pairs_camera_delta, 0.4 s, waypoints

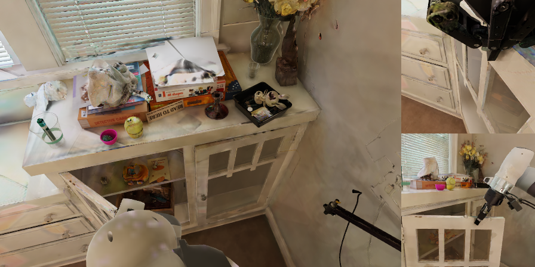R -255 319 854, -28 28 92, 81 -45 38, 0. Camera 747, 0 -63 -78

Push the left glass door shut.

position x=+26 y=-52 z=+50 rotation rx=+6.7 ry=+0.8 rz=+6.1 grip=+1
